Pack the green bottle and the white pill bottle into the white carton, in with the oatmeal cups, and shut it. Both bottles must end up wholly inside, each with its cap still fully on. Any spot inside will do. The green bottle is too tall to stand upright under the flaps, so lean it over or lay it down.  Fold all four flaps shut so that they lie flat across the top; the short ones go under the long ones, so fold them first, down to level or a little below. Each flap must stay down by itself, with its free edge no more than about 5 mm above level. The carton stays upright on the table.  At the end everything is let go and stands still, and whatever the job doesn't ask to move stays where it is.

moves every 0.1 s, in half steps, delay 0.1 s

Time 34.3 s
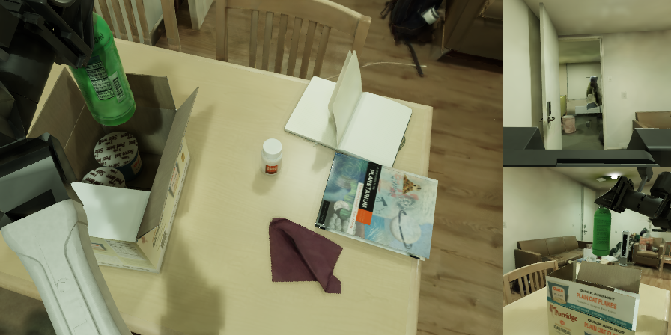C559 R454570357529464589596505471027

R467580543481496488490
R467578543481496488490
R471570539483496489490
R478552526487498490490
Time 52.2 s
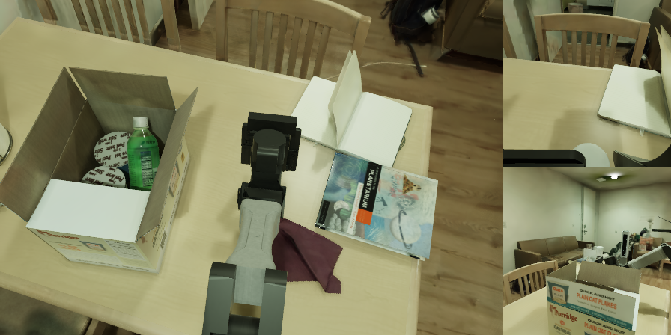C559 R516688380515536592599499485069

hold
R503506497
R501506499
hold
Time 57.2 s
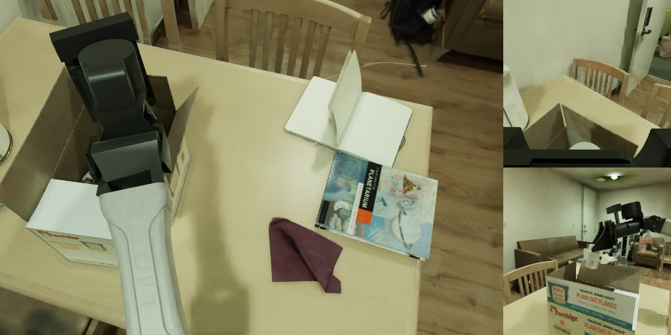C559 R445617361457525587590502544040

R450480497508486500490
R453486494507486501490
R457496492504488498490
R459500494503488500490
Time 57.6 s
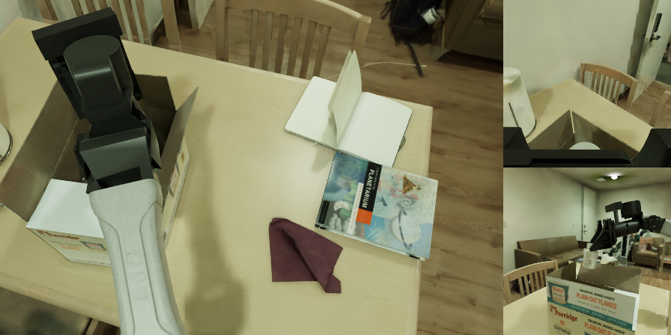C559 R441615361453522585588501548040

R463500495504490498490
R464498494504490498490
R464494494504490498490
R464494494504490498490
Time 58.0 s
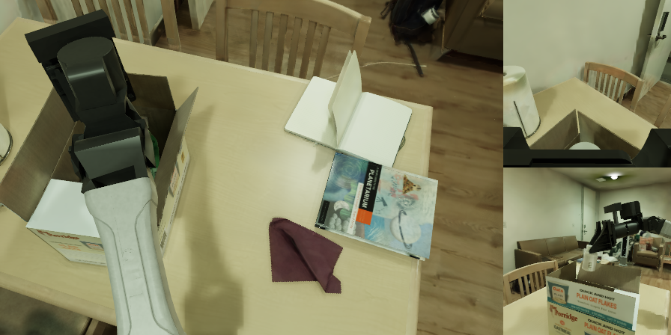C559 R438616361451523584586501550040

R470494494504492498490
R476496491501492499490
R480496492501494499490
R481496493503494500490
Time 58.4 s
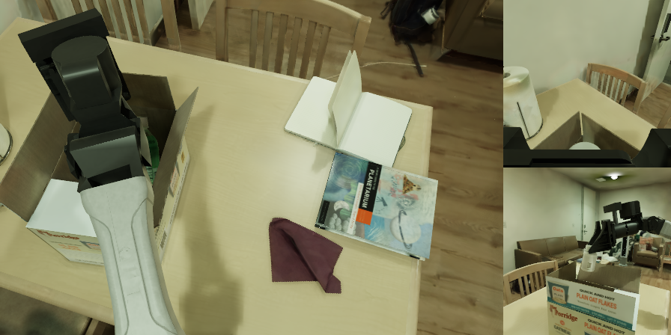C559 R436616361450522584586501551040

R481498493503494500490
R481498493503494500490
R484498493
R487498496
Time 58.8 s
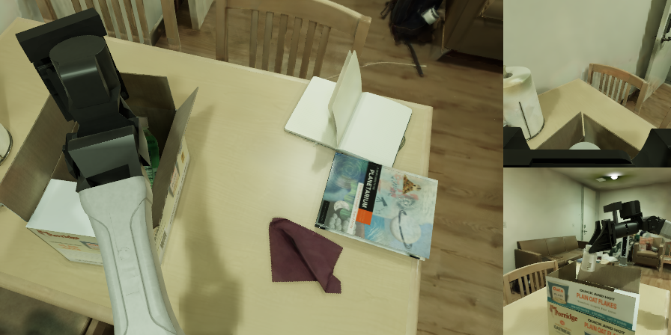C559 R434616361448522583585501553040

R494498497
hold
R503494500
R503486500
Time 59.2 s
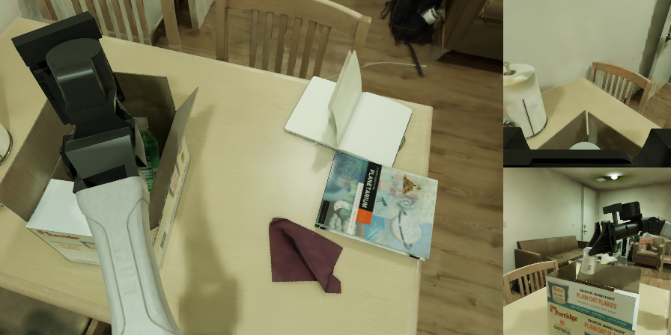C559 R433618360447523582584501554040

R503482500
R504484498
R504486498
R503488497
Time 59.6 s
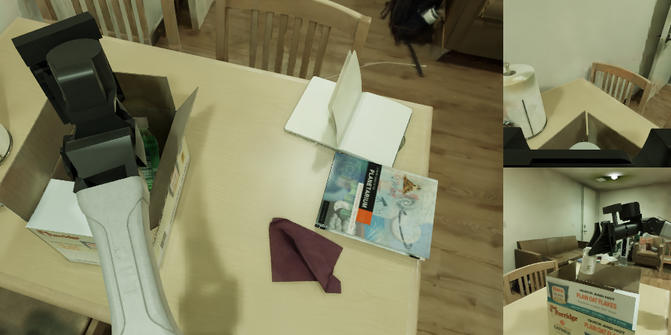C559 R433617361447522582584501554040

R504490496
R504490496
R497502503
R492514509500500497490
R478540520497500497490
R465564530494498494490
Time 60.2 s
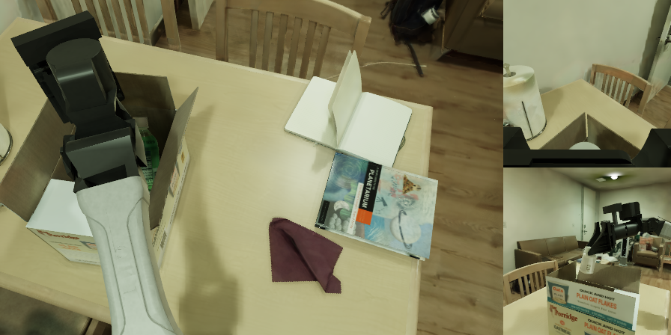C559 R433617361447521582584500554040

R460578536494498494490
R457604548490500493490
R459620552487500490490
R464618552487502490490
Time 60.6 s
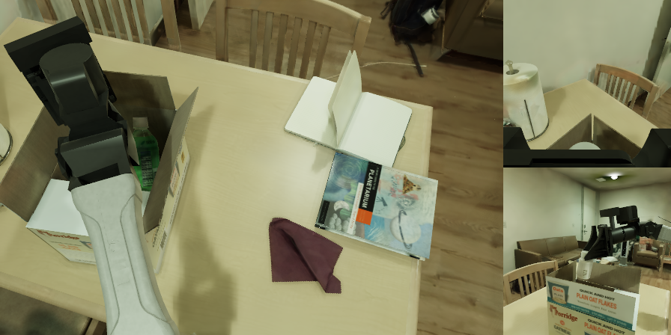C559 R428622363445522581582499557040

R470620549487502490490
R477612544489504492490
R485584536494504494490
R489586534496504493490
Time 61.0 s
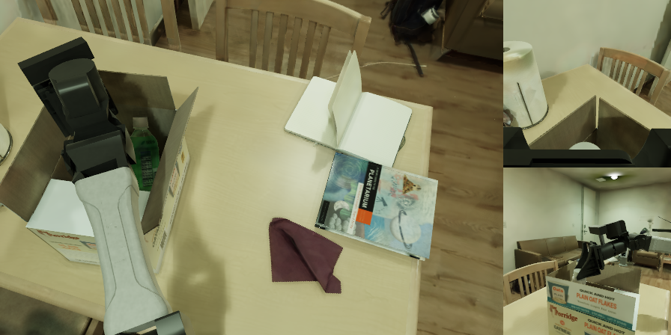C559 R423638368445530578582500558040

R492604531491504492490
R492606528489504492490
R494622527484504490490
R495624526484504490490
